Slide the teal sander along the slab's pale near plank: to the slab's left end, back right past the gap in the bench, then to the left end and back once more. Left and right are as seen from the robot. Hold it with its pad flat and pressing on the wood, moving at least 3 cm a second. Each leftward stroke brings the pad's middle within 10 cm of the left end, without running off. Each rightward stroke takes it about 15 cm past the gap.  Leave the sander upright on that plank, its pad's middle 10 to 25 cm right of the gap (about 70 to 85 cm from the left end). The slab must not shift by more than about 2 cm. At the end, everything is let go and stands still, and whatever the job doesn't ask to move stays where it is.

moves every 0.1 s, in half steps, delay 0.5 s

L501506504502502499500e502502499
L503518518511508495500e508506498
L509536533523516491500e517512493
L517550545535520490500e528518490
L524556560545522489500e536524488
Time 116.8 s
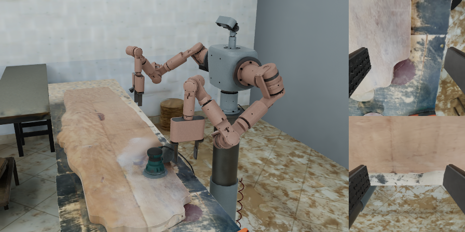C520 R442676785496600498465501594082e471643827 L513677591496600501594504533082e559648583

L525556572554522491500e542524486
L525548580563516494500e549526484
L519534580568508499500e556526484
L509518574573500506500e560526485
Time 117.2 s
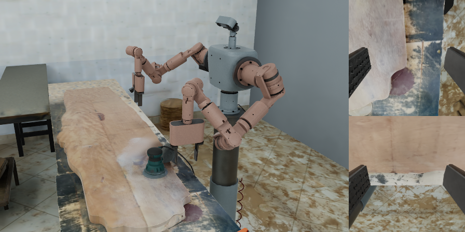C520 R442676784497600498465501594082e471643827 L514683597501599516597495523082e563650581

L494502560572488512500e562524484
L479488537569476515500e565522486
L463480509563466517500e563516486
L450478477556460519500e558512485
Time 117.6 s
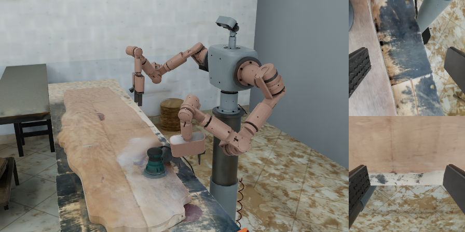C520 R442676785496600498465501594082e471643827 L519693613509582556599486505082e573655578

L446482449547454518500e555508488
L448488430536450517500e554508491
L456496419527454513500e548506492
L467500420519460509500e534502494
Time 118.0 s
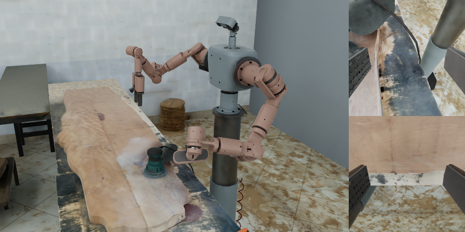C520 R442676785496600498465501594082e471643827 L515692621493550586599494511082e585659575

L475502434512468507500e526502497
L486504460507482504500e514500498
L496500487504494501500e502500499
L498496501
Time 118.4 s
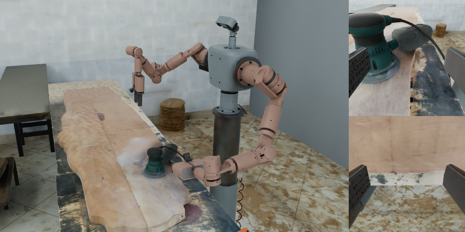C520 R442676785496600498465501594082e471643827 L504689610458519589591500542082e596661572

L497496503
L499498502
L499498502
L497496503
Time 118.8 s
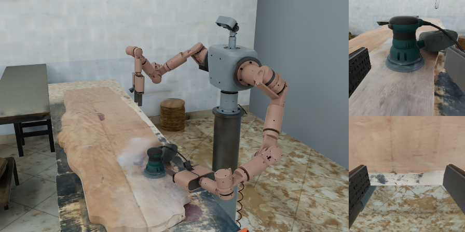C520 R442676785496600498465501594082e471643827 L500690598441510580581499559082e601661571

L499496502
hold
L483506520e490506507
L444518564e468520526
L404526615e447532548
L388520647e437536562
L398504646e441530561
L434496602e460520543
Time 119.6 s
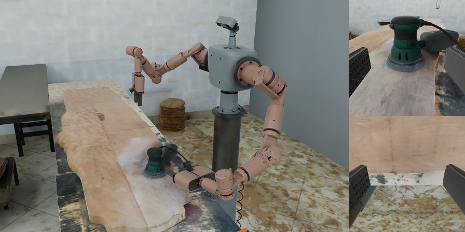C520 R442676785496600498465501594082e471643827 L499690598441510580580500559082e600661572

L476496546e483508520
L497498511
hold
hold
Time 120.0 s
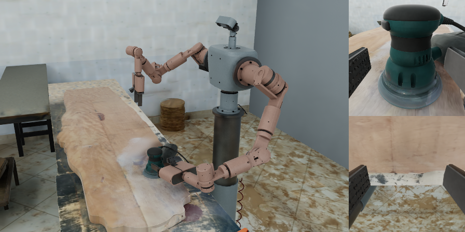C520 R442676785496600498465501594082e471643827 L478694625441510580580499560082e591667581

hold
L501502498
L501504498
L501502498
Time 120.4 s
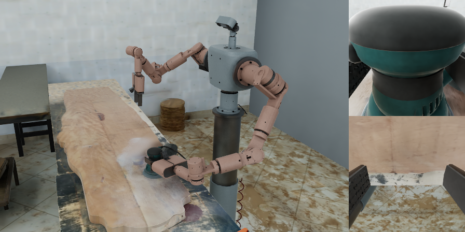C520 R442676785496600498465501594082e471643827 L475693631441509580581500559082e588669585

L502500499500500500460
L500500500500500500460
L500500500500500500460
L500500500500500500460
L500500500500500500460
L500488500
L500476500
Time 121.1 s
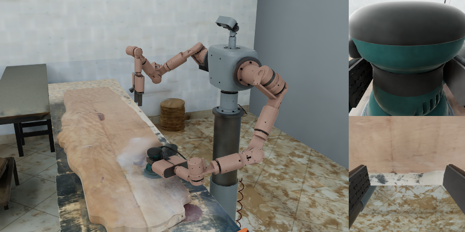C520 R442676785496600498465501594082e471643827 L475694631441509580581500559064e588669585

L500484500
L500492500
L498494501
L498492501
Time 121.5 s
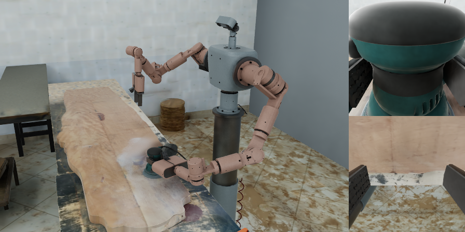C520 R442676785496600498465501594082e471643827 L475694630441510580581500559064e588669585

L498492501
L498494501
hold
hold
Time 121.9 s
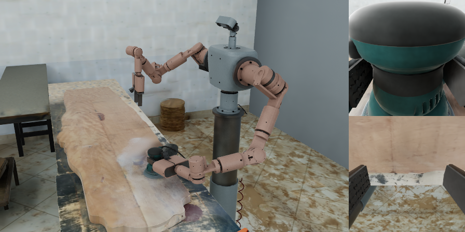C520 R442676785496600498465501594082e471643827 L476694630441511580580500559064e589668584

hold
L500508492
L502518485500498500490
L501516489
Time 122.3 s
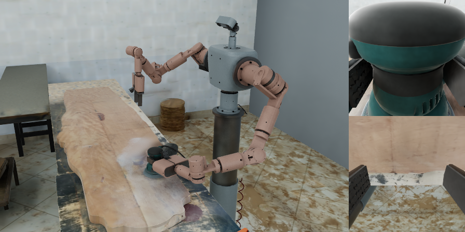C520 R442676785496600498465501594082e471643827 L475693630441511580580500559064e589668584

L502506485500496500490
L505506474500494500490
L504506470500494500490
L504506470498494499490
L506506469498494499490
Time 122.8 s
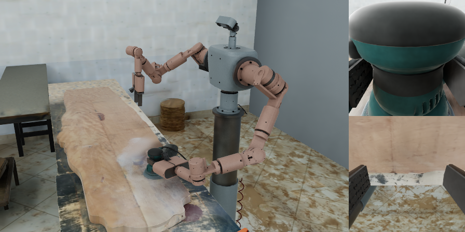C520 R442676785496600498465501594082e471643827 L476694628441510580580500560064e589668584

L506506469499494498490
L504506470499494498490
L504506472499494498490
L504506470
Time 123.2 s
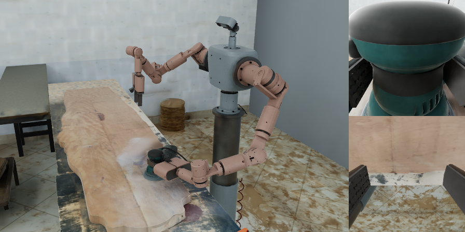C520 R442676785496600498465501594082e471643827 L476694624438509578578500562064e590669584

L503506468500494500490
L503504468500492500490
L506506469499494498490
L506506471499494498490
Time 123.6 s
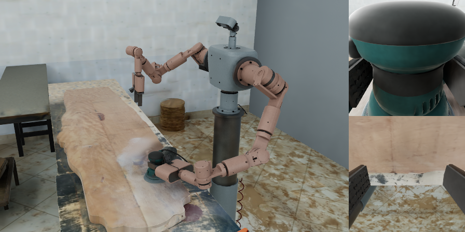C520 R442676785496600498465501594082e471643827 L477694618435510575575500566064e593668582

L506506469499494498490
L506506469499494498490
L504506470
L504506470499494498490
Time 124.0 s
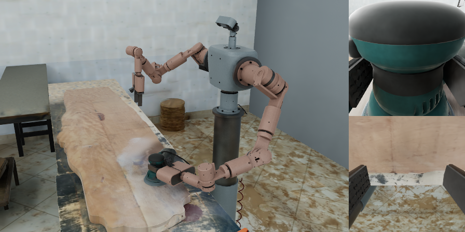C520 R442676785496600498465501594082e471643827 L477694612432509572573500569064e595668581

L503506468499494498490
L505506467499494498490
L504506470499494498490
L505506467499494498490
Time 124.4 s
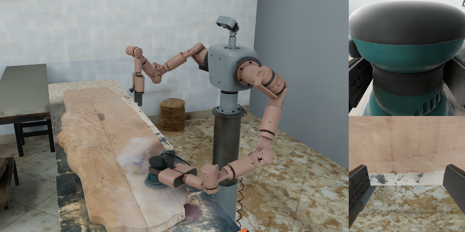C520 R442676785496600498465501594082e471643827 L478694607429509570570500571064e596667579

L505506467500494500490
L505506467500494500490
L504504472499494498490
L504504472498492499490
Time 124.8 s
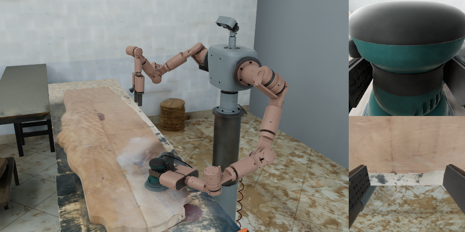C520 R442676785496600498465501594082e471643827 L479694600426509567567500574064e597666578

L506508469499492498490
L506508469499492498490
L504506470499492498490
L505506467499492498490
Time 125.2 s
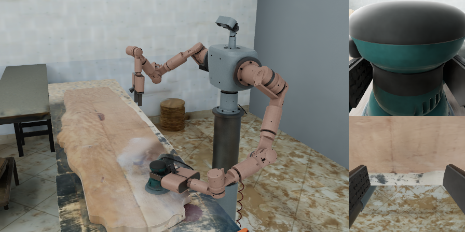C520 R442676785496600498465501594082e471643827 L479694595424509564565500576064e598666577

L506506469499492498490
L505508467499492498490
L506506469499492498490
L506504469499492498490
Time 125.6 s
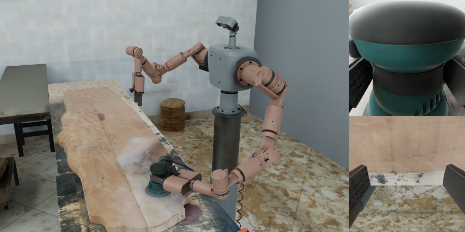C520 R442676785496600498465501594082e471643827 L480694589421509560560500580064e601665576

L506506469500492500490
L506506469500492500490
L506506469499492498490
L506506469499492498490
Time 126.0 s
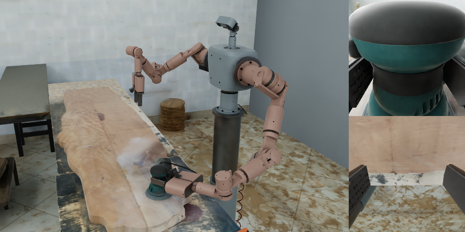C520 R442676785496600498465501594082e471643827 L481694583418509556556500583064e603665575

L506506469499492498490
L503506468499492498490
L504506470499492498490
L506506469499492498490
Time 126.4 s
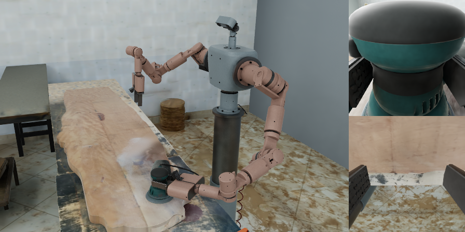C520 R442676785496600498465501594082e471643827 L481694577415509551551500586064e605665575

L506506469499492498490
L506506469499490498490
L506506469499490498490
L506506469499492498490
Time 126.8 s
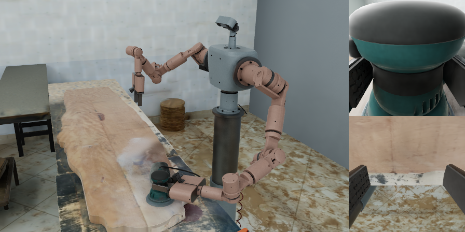C520 R442676785496600498465501594082e471643827 L482694571412509546547500588064e607665574

L506506469500492500490
L505506467500492500490
L506504469499492498490
L506506469499492498490
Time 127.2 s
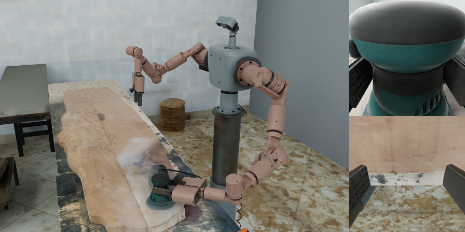C520 R442676785496600498465501594082e471643827 L483694564409509540540500592064e609665574

L506506469499492498490
L506506469499492498490
L506506469499492498490
L506506469500492500490
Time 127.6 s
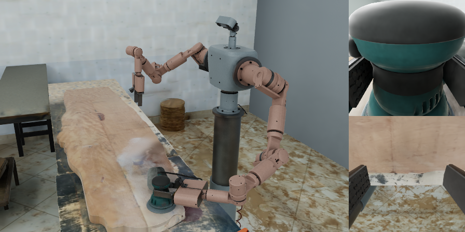C520 R442676785496600498465501594082e471643827 L483694559407509536536500593064e609664574

L506506469500492500490
L505504467499492498490
L506504469499492498490
L506504477499494498490
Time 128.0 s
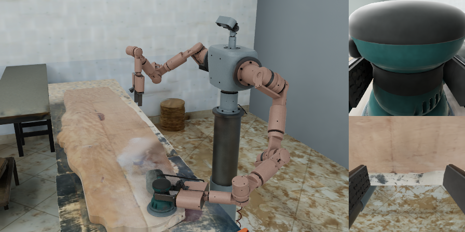C520 R442676785496600498465501594082e471643827 L484694553405509531531500595064e611664573

L504506484
L502504499
L499498511
L498502521499504498490
